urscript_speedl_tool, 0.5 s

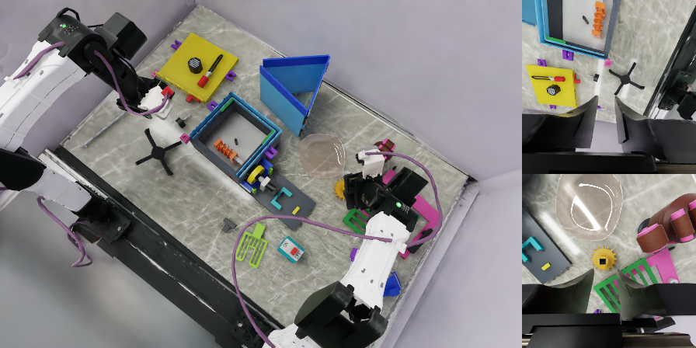R 264 799 158, -18 80 58, 96 1 27, 47. L -272 660 335, 39 90 -19, -47 1 -88, 35. Camera 883, 0 97 25, 100 0 0

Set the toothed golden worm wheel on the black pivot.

speedl(in_tool([-0.007, 0.000, 0.030, 0.00, 0.00, 0.00]), a=5) # right
rq_move(114) # right
speedl(in_tool([-0.001, 0.000, 0.001, 0.00, 0.00, 0.00]), a=5) # left
rq_move(153) # left
